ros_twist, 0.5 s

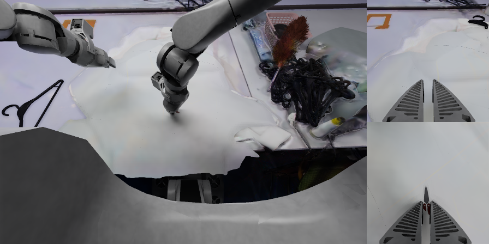R 273 72 94, 25 8 -96, 76 -63 15, 17. L 435 353 213, 62 2 -78, 2 -100 0, 21. Base. Head 0 60. Camera -110 26 653, 50 1 -87, 0 -100 -1

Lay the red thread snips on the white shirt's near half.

right_twist: {linear: {x: 0.003, y: 0.001, z: 0.000}, angular: {x: 0.00, y: 0.00, z: 0.00}}
right_gripper: {position: 0.011}
left_twist: {linear: {x: 0.000, y: 0.000, z: 0.000}, angular: {x: 0.00, y: 0.00, z: 0.00}}
left_gripper: {position: 0.022}
cmd_vel: {linear: {x: 0.000, y: 0.000}, angular: {z: 0.000}}
head: {pan: 0.00, tilt: 0.00}
